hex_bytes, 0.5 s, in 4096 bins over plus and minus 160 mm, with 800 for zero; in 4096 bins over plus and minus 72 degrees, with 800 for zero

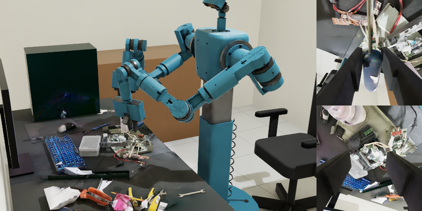R -177 650 1830, -9 98 -15, 87 1 -49, 47. L -118 711 1635, 13 96 24, -86 -1 52, 24. Camera 863, 0 34 94, 100 0 0

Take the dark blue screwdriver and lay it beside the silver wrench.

B0A1FB99B83180594C9319C418D8D98867F69EBFE9
